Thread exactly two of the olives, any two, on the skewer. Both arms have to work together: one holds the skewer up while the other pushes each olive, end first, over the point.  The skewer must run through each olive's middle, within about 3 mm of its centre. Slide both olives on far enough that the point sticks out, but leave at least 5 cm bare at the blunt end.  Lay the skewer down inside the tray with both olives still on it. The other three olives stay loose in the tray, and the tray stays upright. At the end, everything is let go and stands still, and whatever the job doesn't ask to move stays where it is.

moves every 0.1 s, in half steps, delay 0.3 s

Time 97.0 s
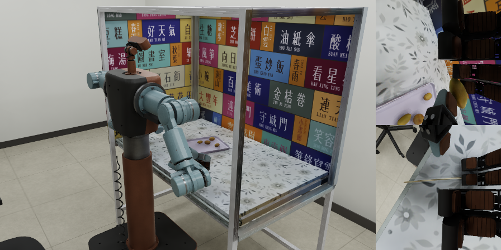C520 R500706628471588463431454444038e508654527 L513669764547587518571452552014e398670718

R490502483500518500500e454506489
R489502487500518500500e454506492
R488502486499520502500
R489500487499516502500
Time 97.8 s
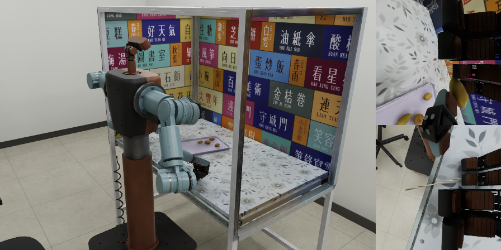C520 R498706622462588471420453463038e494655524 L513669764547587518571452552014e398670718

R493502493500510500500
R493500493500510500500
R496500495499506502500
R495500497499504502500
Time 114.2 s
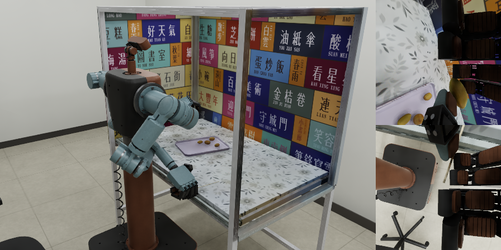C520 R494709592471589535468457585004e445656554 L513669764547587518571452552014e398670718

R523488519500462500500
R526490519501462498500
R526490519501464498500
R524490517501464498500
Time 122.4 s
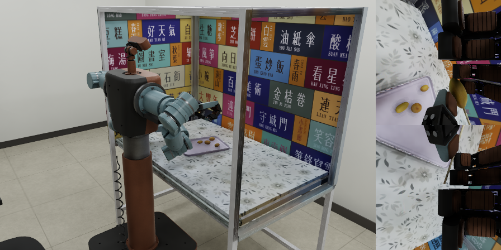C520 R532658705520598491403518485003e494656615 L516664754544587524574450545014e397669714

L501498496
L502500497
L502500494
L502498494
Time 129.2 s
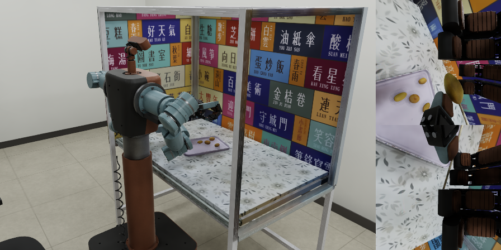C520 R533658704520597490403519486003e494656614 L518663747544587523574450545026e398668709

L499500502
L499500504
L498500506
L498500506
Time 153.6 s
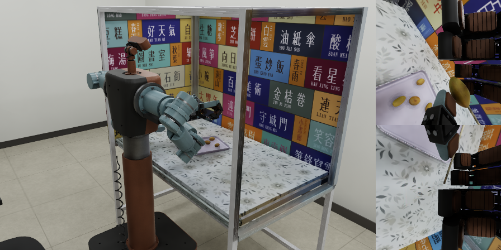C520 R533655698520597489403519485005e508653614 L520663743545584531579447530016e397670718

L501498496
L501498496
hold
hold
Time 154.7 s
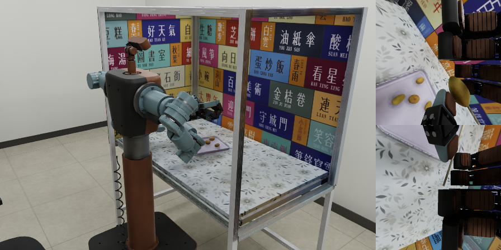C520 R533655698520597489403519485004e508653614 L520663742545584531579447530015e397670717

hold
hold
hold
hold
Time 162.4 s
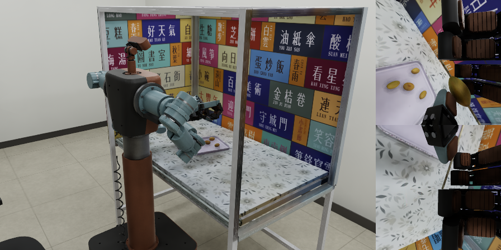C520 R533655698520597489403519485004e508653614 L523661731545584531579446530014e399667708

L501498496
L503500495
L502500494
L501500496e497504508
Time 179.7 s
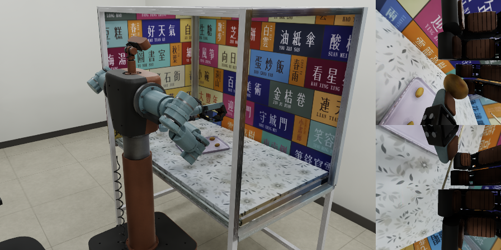C520 R538658698520597489403519485004e512653612 L521669756568572513573433491018e417654754

hold
Le495508497
Le495508497
hold
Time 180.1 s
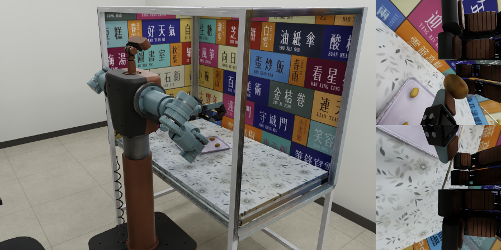C520 R538658699520597489403519485004e512652613 L521668755569571512572432488018e420651754

hold
hold
hold
hold
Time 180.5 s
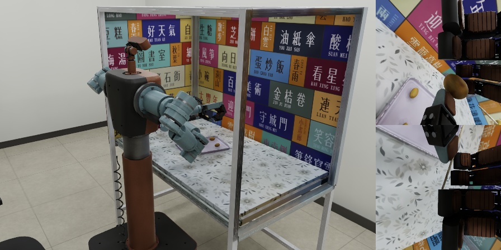C520 R538658699520597489403519485004e512652613 L521668755569571512572432488018e420651754

hold
hold
L501500496500498500500
L503498490500496500500
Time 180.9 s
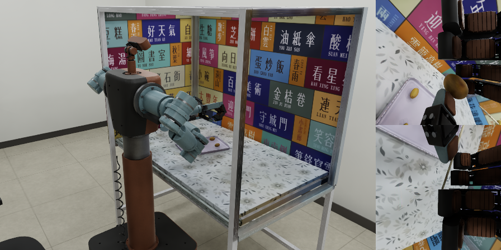C520 R538658699520597489403519485004e512652613 L521668755569571512572432488018e420652754

L502498487502496501500
L502496484503494502500
L503496482503494502500
L503498482502496501500
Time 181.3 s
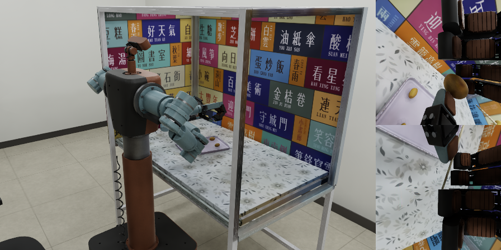C520 R538658699520597489403519485004e512652613 L522667753569571514573432489018e417655751

L504498488502496501500
L501498491
L500498497
hold
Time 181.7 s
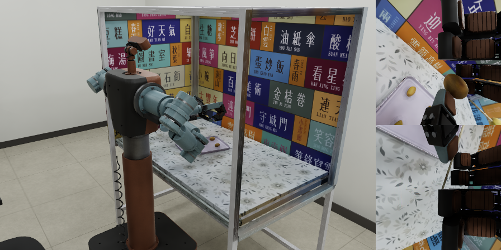C520 R538658699520597489403519485004e512652613 L523666750567572518574433491018e412660748

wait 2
L500500497
L498498496
L500498497
L501500496
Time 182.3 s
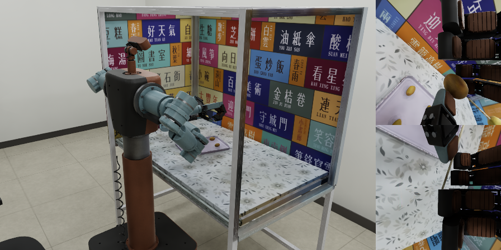C520 R538658699520597489403519485004e512652613 L523666750567572519574433491018e412661747

hold
L502500497
L501500496
L501498496
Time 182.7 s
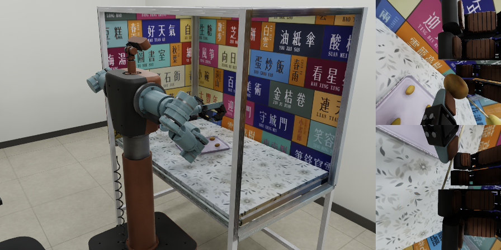C520 R538658699520597489403519485004e512652613 L523666749567572518574433491018e411661746

L501498496
L501500496
L501500496
hold
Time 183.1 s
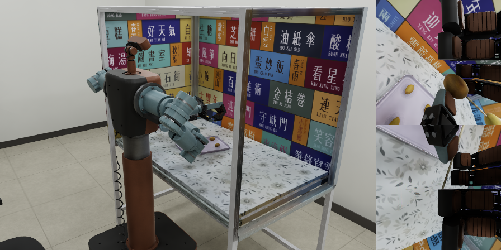C520 R538658699520597489403519485004e512652613 L523666748567572519574433491018e411661746

L502500497
L502500497
L501500496
L501500496
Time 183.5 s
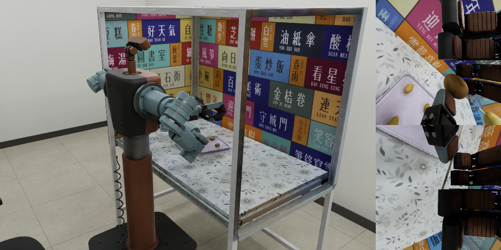C520 R538658699520597489403519485004e512652613 L523665747567572518574433491018e411662745

hold
L501498498
L502498497
L502500494
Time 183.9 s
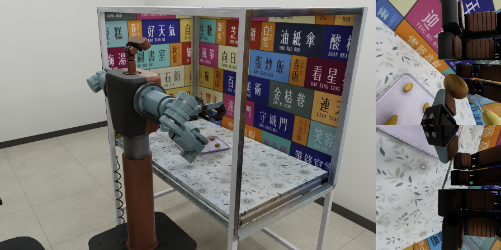C520 R538658699520597489403519485004e512652613 L523666746567572518574433491018e411662745

L501500496
L501500496
L501500496
L501500496
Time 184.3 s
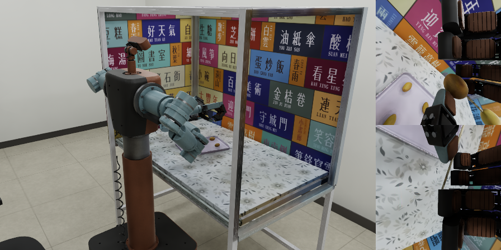C520 R538658699520597489403519485004e512652613 L524665745567572518574434491018e411662744

L501498496
hold
hold
hold
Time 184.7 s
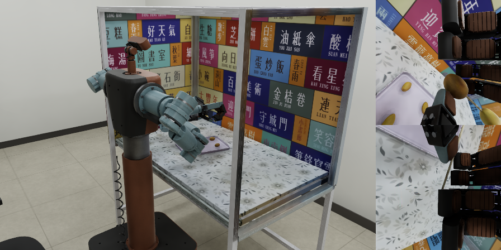C520 R538658699520597489403519485004e512652613 L524665745567572519574433491018e411662744

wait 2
L501500498
L502500497
L501500496
L501500496
L502500497
L502498497
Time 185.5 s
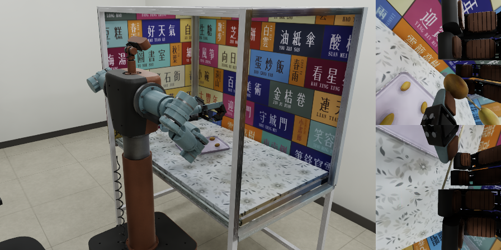C520 R538658699520597489403519485004e512652613 L524665744567572519574433491018e411662743

L502498494
L501500496
L501500496
L502500494
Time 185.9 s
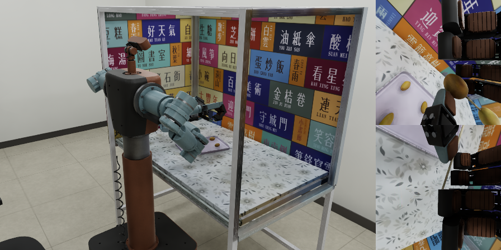C520 R538658699521597489403519485004e512652613 L525665744567572519574434492018e411662743

L502498494
L501498496
L501500496
L499500494
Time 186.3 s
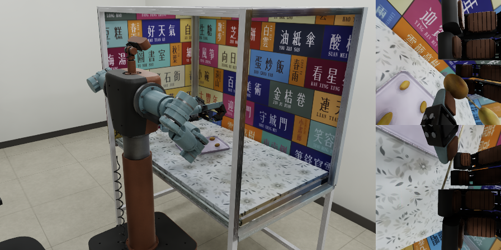C520 R538658699521597489403519485004e512652613 L525665743567572519574434492018e411662742

L500500493
L502500494
L501498496
L501498496
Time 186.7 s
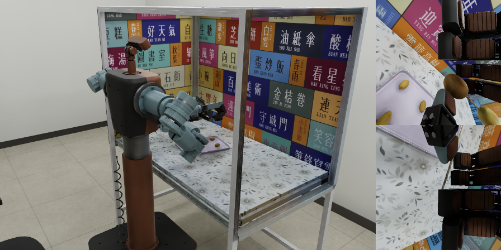C520 R538658699521597489403519485004e512652613 L525665742567572519574434492017e411663742

L502500494
L501500496
hold
hold
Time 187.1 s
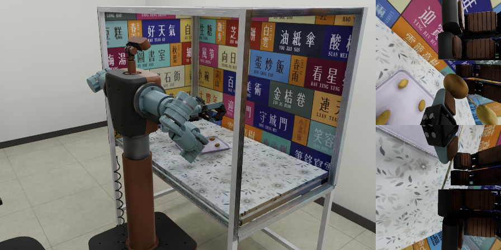C520 R538658699521597489403519485004e512652613 L525665741567572519574433491017e411663741

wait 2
L502500497
L502500497
L501498496
L501498496
L501500496
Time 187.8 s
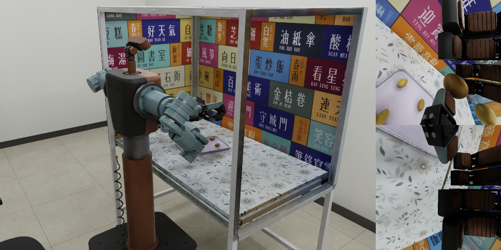C520 R538658699521597489403519485004e512652613 L525665740567572519574433491017e411663741

L502500494
L502498494
L501498496
L501500496
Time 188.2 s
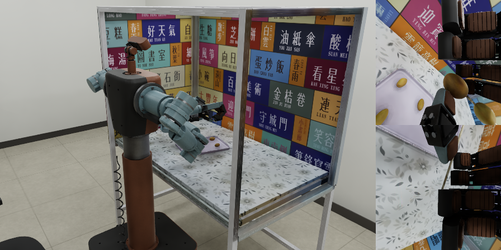C520 R538658699521597489403519485004e512652613 L526665739567572519574434492017e411663740

L501500496
L501500496
L501498496
L501498496
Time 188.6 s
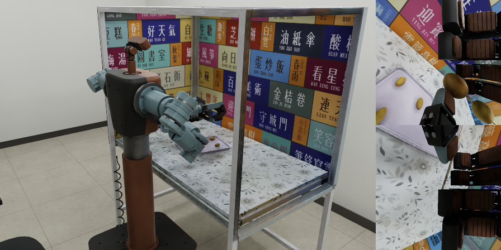C520 R538658699521597489403519485004e512652613 L526665739567572519574434492017e411663740

L501500496
L501500496
L501498496
L502500497
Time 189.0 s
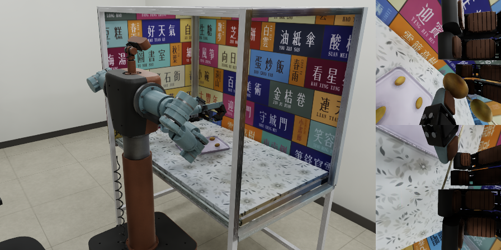C520 R538658699521597489403519485004e512652613 L526664738567572519574434492017e411663739

L501500498
hold
hold
hold
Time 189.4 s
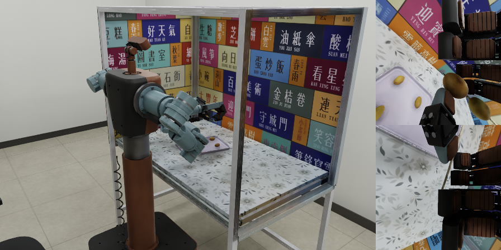C520 R538658699521597489403519485004e512652613 L526664737567572519574434492017e411663739

L501500498
L501498496
L501500496
L500500500
L500500500
L499500502
hold
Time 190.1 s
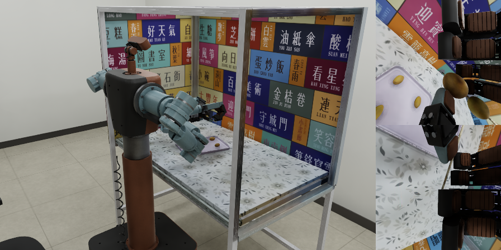C520 R538658699520597489403519485004e512652613 L526664736567572519574433491017e411663738

L501500498
L502500497
L501500498
L501500496
L502498494
L501500496
L501500496
L500500500
L500500500
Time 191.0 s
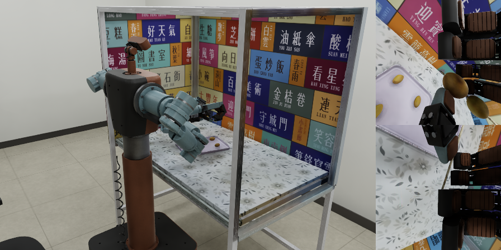C520 R538658699521597489403519485004e512652613 L527664736567572519574434492017e411663738

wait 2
R500500500500500500538
R501500498500500500538
R494472501500500500515
R488446506
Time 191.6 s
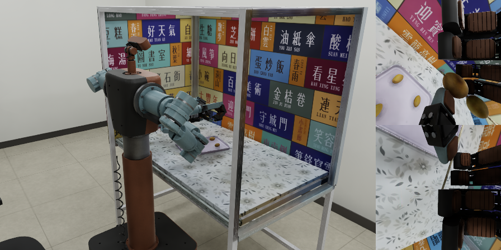C520 R538658699520597489403519485023e512651614 L527664735567572519574434491017e411663738

R502446467
R519456425
R535480410
R545498407
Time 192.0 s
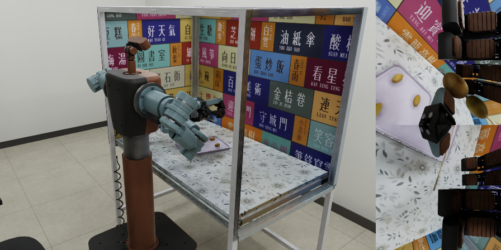C520 R536649697521597489403519484038e513651613 L527664735567572519574434491017e411663738

R549502405 L493504500497494505500
R547502403 L488508499493486513500
R547502403 L481514496490480517500
R548502402 L475516497489478519500
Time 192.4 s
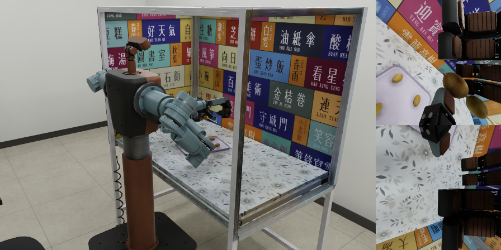C520 R545646677520597490403518484038e521655600 L526664735565573519575435493017e409664736

R535502427 L475516497489478519500
R522502452 L475516497488476521500
R511500478 L475516497488476521500
R503502495 L475514497488476521500
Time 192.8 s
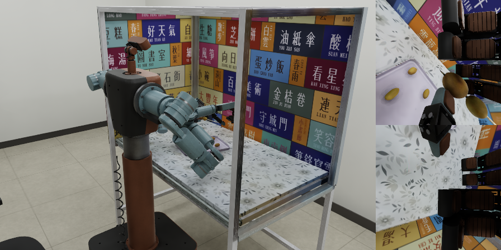C520 R555647658520597490403518485038e528659583 L522668735550584522584447511017e400669727

L475516497488476521500
L475514497489478519500
L476516495488478521500
L478514496488476521500
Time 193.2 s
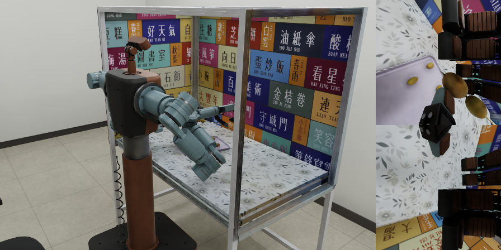C520 R556647655520597489403518484038e529659578 L516671734531593521587463532017e392671718

L477512498488476521500
L478512496490478520500
L478512496492480519500
L479512495488478521500
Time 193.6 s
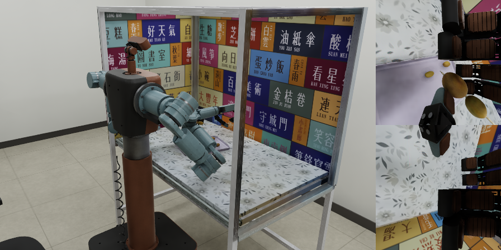C520 R556647655520597489403518484038e529659578 L511675733511598514584483552017e389671716

L480516493488474516500
L481518492489472512500
L480528493495468511500
L486528492498466503500
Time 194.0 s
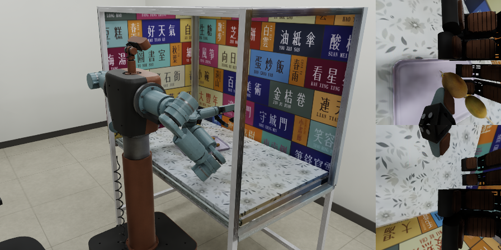C520 R556647655520597489403518484038e529659578 L506678733496600508574498567017e391670716

L486532492500468503500
L485532494502468504500
L485532494500468503500
L486532492500468503500
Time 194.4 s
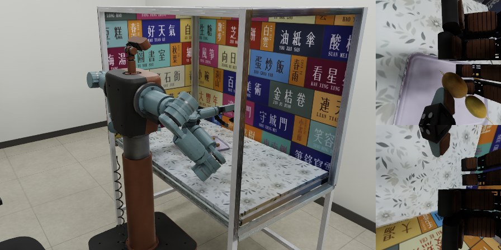C520 R556647655520597489403518484038e529659578 L503685732490599502554504584017e393666704

L490546493500474503500
L494560495502480501500e531492512
L496548499503490502500e520500520
L502528501
